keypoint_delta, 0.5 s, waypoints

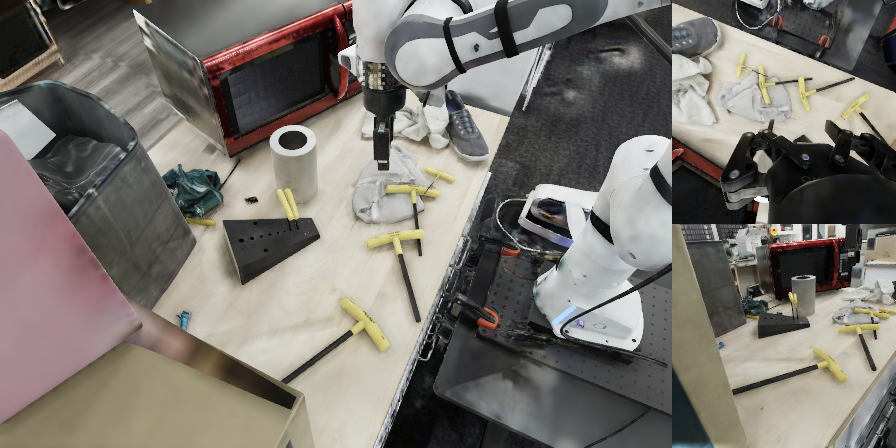R 99 616 658, 11 99 -5, -16 -4 -99, 84. Camera 824, 0 79 62, 100 0 0

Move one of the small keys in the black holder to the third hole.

R327515441424498507527505517
